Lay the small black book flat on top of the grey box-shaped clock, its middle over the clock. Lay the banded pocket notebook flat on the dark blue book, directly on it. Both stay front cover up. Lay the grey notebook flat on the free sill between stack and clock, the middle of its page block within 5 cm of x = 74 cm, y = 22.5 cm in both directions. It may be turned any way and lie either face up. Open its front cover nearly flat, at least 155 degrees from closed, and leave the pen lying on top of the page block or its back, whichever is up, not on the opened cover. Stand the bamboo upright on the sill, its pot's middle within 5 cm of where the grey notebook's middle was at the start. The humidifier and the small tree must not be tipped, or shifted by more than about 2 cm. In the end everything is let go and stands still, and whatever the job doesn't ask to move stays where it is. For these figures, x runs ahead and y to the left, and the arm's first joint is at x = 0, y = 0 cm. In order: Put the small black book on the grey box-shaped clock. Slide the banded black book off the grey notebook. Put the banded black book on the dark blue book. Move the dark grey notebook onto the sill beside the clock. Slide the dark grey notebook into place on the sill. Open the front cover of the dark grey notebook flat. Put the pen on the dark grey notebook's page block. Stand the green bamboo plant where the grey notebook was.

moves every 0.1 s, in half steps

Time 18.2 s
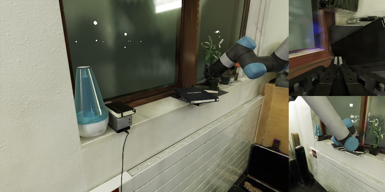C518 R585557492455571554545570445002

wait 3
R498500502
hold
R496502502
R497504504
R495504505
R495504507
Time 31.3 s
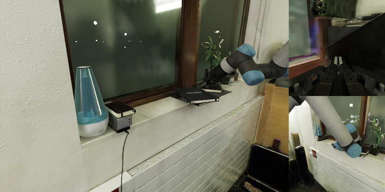C518 R587563497454569556545572447002

R501504494
R501504494
R501504496
R501504496
R501504496
R501504496
R501502494
R501500494
R505500491
R507500489
R508500487
R510500487
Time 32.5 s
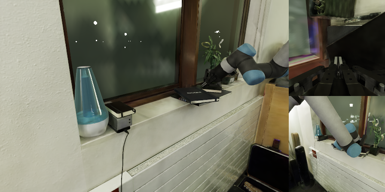C518 R588563496454570555545572447002

R510500487
R511500489
R511500489
R511500491
R511500491
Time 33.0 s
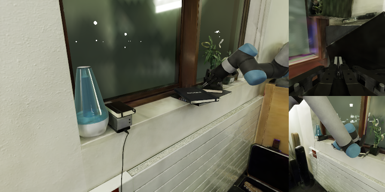C518 R589563495454570555545572447002

R511500491
R509500493
R509500493
R511500493
R511500493
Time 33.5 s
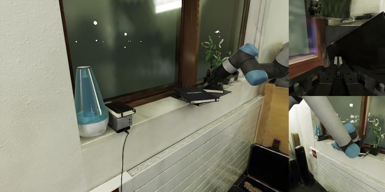C518 R589563494454570555545572447002

R511500493
R511500491
R511500491
R509500493
R509500495
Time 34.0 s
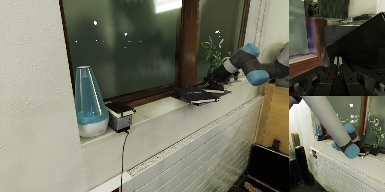C518 R590563494454570555545572447002

R507500495
R506500497
R506500497
R506500497
R506500497
R506500497
R506500497
R509500493
R513500490
R515500488
R516500486
R516500486
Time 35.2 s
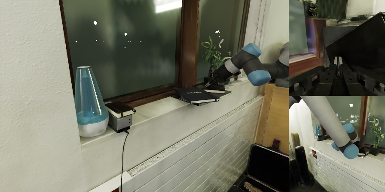C518 R591563492454570555545572447002

R517500488
R517500488
R515500488
R515500490
R513500490
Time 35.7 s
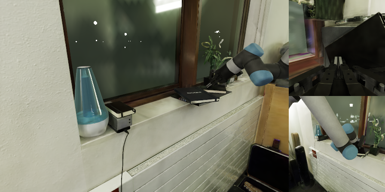C518 R593563491454570555545572447002

R511500493
R511500493
R511500493
R511500493
R511500493
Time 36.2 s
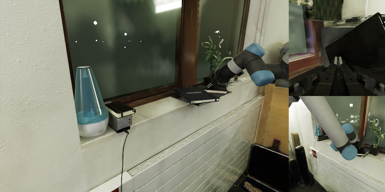C518 R594563490454570555545572447002

R511500493
R511500491
R511500491
R511500491
R511500491
